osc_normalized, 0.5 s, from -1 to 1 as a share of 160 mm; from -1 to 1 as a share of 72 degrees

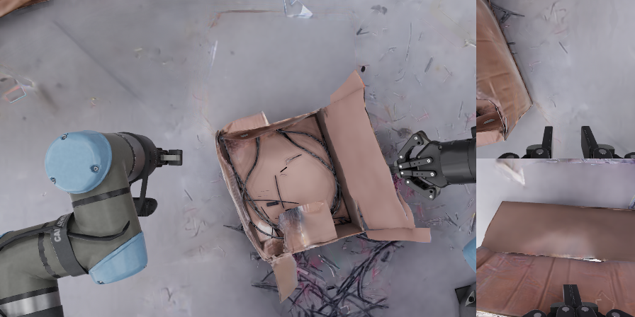R 398 -195 209, 10 70 -71, -99 -1 -15, 0. L 540 223 252, 0 -5 -100, 28 96 -5, 29. Camera 464 15 1062, 4 8 -100, -27 -96 -8

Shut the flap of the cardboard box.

[-0.032, 0.580, 0.054, -0.324, 0.050, -0.002, 1.00, 0.000, 0.000, 0.000, 0.000, 0.000, 0.000, 0.33]
